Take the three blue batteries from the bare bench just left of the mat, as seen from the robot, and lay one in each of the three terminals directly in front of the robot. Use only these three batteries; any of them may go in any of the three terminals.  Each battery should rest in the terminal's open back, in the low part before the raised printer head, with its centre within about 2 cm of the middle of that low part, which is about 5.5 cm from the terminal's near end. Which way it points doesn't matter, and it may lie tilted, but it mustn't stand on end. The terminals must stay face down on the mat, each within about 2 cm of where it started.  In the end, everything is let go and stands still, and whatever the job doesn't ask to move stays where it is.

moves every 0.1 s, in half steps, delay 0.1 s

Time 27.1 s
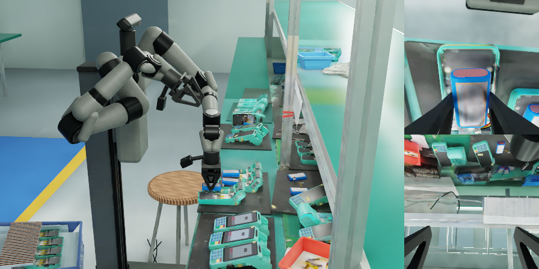C519 R505606626579560489513501599089e407620603 L513691640499600501501499600035e504615728

L504496499
L502496499
L502496499
L502496499
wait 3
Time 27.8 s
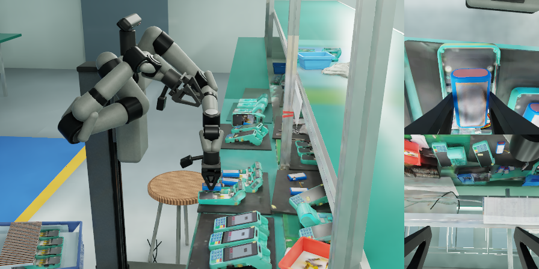C519 R505606626579560489513501599089e407620603 L513690640500600501501499600035e504615727

hold
L497516497500502500490
L492530493500504500490
L491536495
L490534497
L497518497498500501514
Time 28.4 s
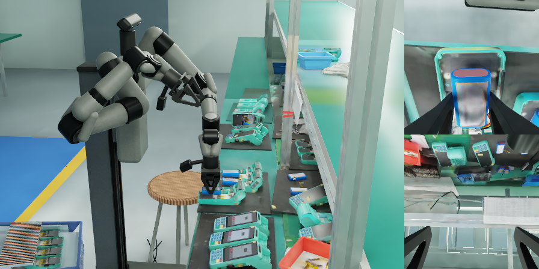C519 R505606626579560489513501599089e407620603 L513695639501600501503499600035e503616726

L496508499499500502513
L496504501499500502511
L496504501
L496506501
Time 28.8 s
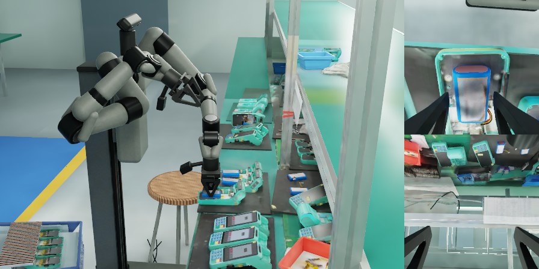C519 R505606626579560489513501599089e407620603 L513696639501600501503499600047e503617725

L496504501
L498504501
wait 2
L499480502
L499456502
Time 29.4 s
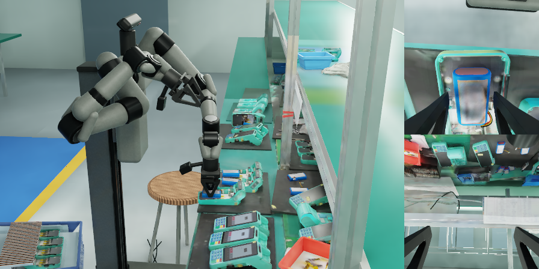C519 R505606626579560489513501599089e407620603 L513696639500600501503499600047e503616726

L492422519
L493402540
L489410567
L483428585e514426581
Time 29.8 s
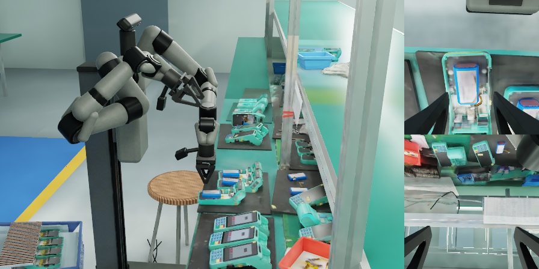C519 R505606626579560489513501599089e407620603 L508682642499600499505501600047e505611732

L486452577e507430567
L494464557
L500480527
L500492513
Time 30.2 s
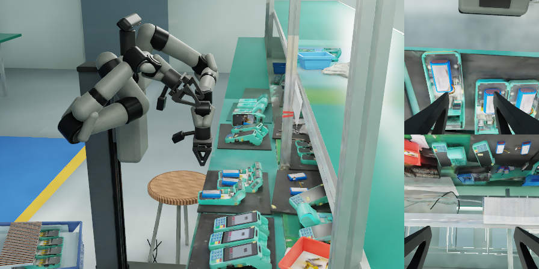C519 R505606626579560489513501599089e407620603 L505672655500600500504500600047e507601744

L503498505
L501498502
hold
hold
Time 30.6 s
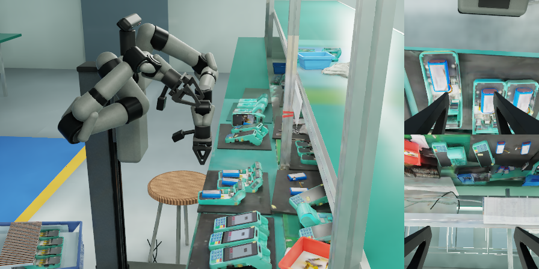C519 R505606626579560489513501599089e407620603 L506672655500600501504499600047e507600745

hold
hold
hold
hold
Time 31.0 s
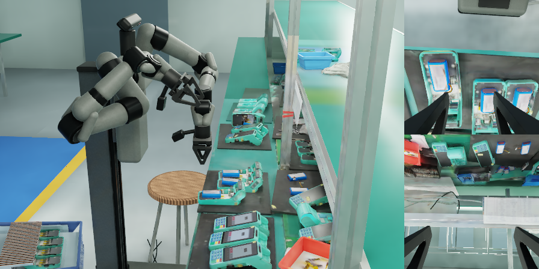C519 R505606626579560489513501599089e407620603 L506672655500600501503499600047e507600745

hold
hold
hold
hold
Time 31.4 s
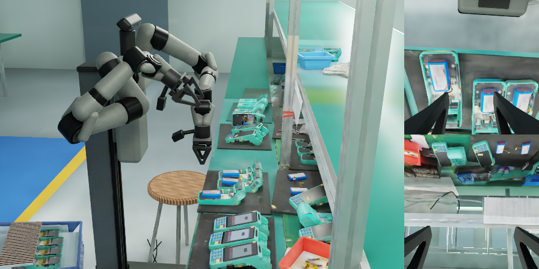C519 R505606626579560489513501599089e407620603 L506672655500600501503499600047e507600745

hold
hold
hold
hold
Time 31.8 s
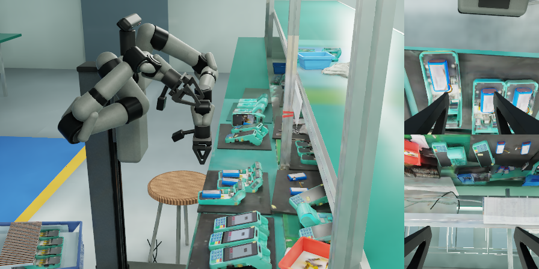C519 R505606626579560489513501599089e407620603 L506672655500600501503499600047e507600745

done
